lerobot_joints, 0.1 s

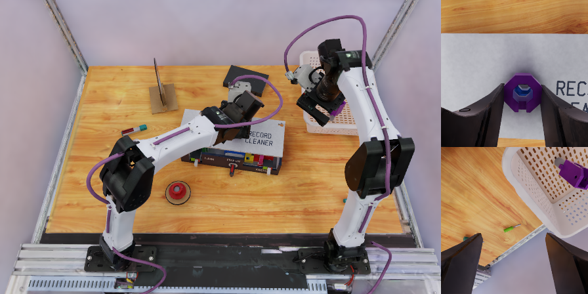R joints 7 109 112 -77 3 -45, 391 -295 206, 25 -2 -97, 75 -62 21, 73. L joints -48 112 93 -32 -26 -31, 374 -25 149, 69 -12 -71, -15 -99 2, 40. Camera -171 17 974, 50 1 -87, 1 -100 0
{"right_j1.pos": 6.5, "right_j2.pos": 109.1, "right_j3.pos": 111.5, "right_j4.pos": -77.4, "right_j5.pos": 2.9, "right_j6.pos": -45.2, "right_grip.pos": 86, "left_j1.pos": -48.3, "left_j2.pos": 112.3, "left_j3.pos": 93.4, "left_j4.pos": -32.4, "left_j5.pos": -25.7, "left_j6.pos": -30.7, "left_grip.pos": 47}

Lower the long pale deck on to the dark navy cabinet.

{"right_j1.pos": 6.5, "right_j2.pos": 109.1, "right_j3.pos": 111.5, "right_j4.pos": -77.4, "right_j5.pos": 2.9, "right_j6.pos": -45.2, "right_grip.pos": 86, "left_j1.pos": -48.3, "left_j2.pos": 112.8, "left_j3.pos": 89.2, "left_j4.pos": -28.2, "left_j5.pos": -26.0, "left_j6.pos": -30.4, "left_grip.pos": 0}
